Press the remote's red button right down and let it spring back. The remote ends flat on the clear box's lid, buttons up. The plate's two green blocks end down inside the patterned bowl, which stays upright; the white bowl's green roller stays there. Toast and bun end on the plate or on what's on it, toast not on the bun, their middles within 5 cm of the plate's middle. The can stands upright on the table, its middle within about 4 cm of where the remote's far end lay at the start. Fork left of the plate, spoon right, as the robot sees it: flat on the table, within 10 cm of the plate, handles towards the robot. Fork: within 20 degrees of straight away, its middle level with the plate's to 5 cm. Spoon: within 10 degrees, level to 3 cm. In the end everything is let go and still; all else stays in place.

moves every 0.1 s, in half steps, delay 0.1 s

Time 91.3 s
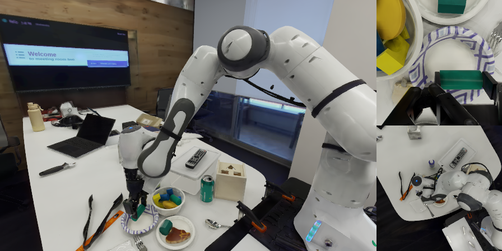C519 R456645392504600499468500405060e536497386

R470544524504500509490
R470542524504500509490
R472542525504500509490
R472542525504500509490
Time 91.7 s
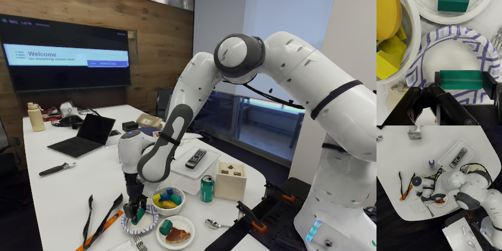C519 R455649392504600498469500405060e535501386

R473538523504500509490
R471536522504500509490
R471536522504500509490
R473536523504500509490
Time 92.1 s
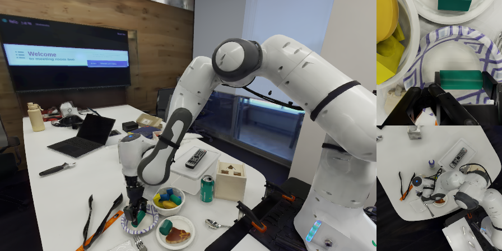C519 R455652392504600498469499405060e534503387

R473530523506500509490
R473526523506500509490e489528496
R473522523506500509490
R473518523504500509490
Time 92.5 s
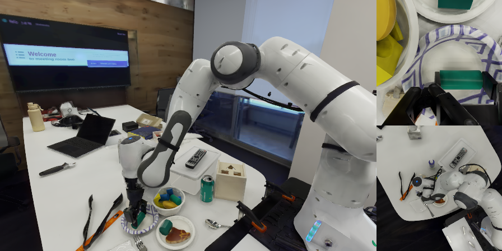C519 R455654392504600498469499405060e533505387

R475518521504500509490
R475518521504502509490
R482518519503500507490
R487514512
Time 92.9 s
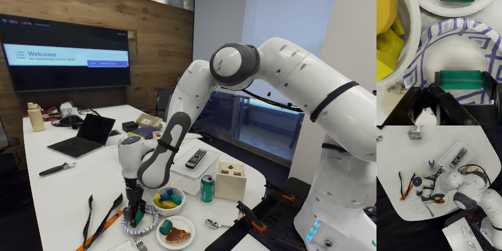C519 R453655394502600499469500405060e533506387

R491508506
R495502503
hold
hold
